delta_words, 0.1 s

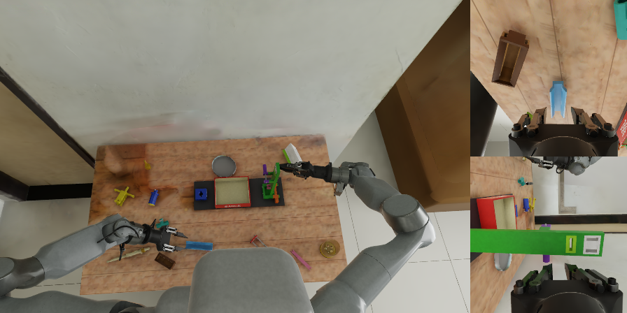R 182 1070 485, -98 8 19, -9 -100 -2, 23. L -192 1199 215, 69 73 -4, 6 0 100, 42. Camera 1272, 0 90 44, 100 0 0

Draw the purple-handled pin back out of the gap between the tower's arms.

R left 6 down 5 near 1 tipaway 0 open 1 L right 0 tipaway 0 close 1
